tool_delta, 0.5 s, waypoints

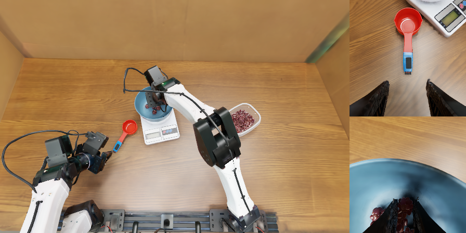R -80 735 462, -26 88 39, 93 12 35, 17. L -259 713 219, 31 77 55, 88 0 -48, 51. Camera 799, 1 89 46, 100 -1 0

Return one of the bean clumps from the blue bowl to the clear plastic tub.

R533492440500499501496 L500500500500500500499
